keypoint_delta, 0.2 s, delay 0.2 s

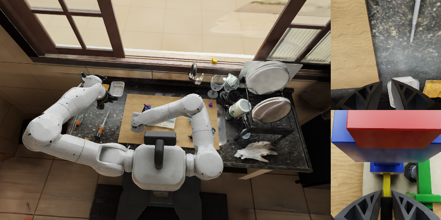R -119 1161 516, 8 91 41, 98 0 -18, 11. L -330 999 591, 6 96 28, -99 1 16, 20. Camera 1209, 1 88 47, 100 -1 0

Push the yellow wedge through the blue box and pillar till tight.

R500500500485501503514501498 L500500500504500499496500501
